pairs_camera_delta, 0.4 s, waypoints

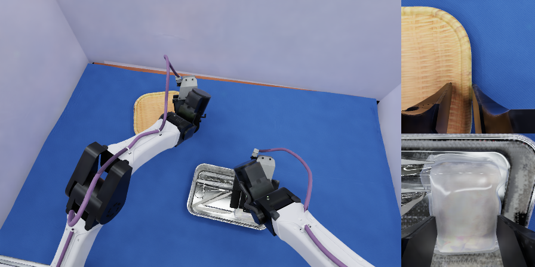R 146 203 708, 9 6 99, 98 18 -10, 66. L -51 -78 846, -12 -45 89, 99 -10 8, 24. Camera 749, 0 -45 -89

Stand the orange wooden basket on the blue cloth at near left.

R: position x=+0 y=-32 z=-62 rotation rx=+0.3 ry=+0.1 rz=+0.3 grip=-41 | L: position x=+0 y=-23 z=-45 rotation rx=+0.0 ry=+0.8 rz=-0.4 grip=-24
